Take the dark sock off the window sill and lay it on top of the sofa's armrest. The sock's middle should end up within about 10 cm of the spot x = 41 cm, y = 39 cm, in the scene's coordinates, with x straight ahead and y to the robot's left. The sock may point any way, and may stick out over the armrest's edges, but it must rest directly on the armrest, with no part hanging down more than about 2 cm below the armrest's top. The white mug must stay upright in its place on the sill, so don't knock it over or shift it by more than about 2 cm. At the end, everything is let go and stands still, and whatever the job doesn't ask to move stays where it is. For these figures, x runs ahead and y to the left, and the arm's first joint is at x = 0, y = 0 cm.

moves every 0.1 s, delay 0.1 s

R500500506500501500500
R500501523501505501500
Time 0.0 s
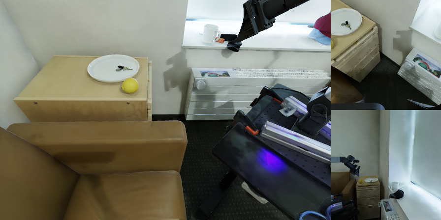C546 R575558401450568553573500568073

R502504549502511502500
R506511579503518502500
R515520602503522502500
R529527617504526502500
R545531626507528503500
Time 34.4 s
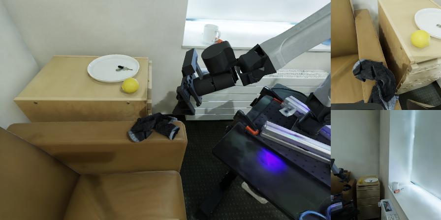C546 R514598349420557518521500598074

hold
hold
hold
hold
hold
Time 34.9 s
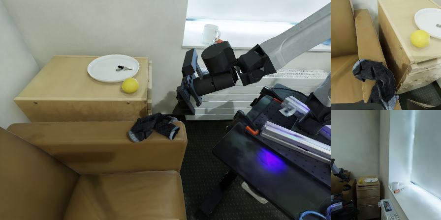C546 R514598349420557518521500598074

hold
hold
hold
hold
hold
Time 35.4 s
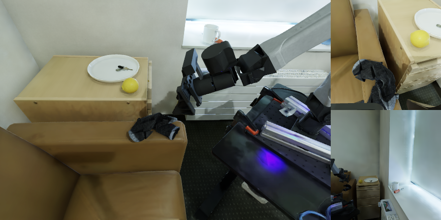C546 R514598349420557518521500598074

hold
hold
hold
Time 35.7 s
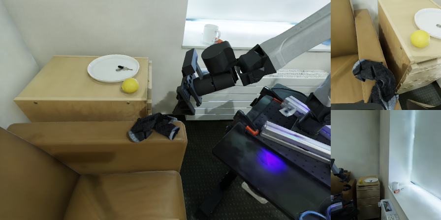C546 R514598349420557518521500598074

hold
hold
hold
hold
hold
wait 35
done
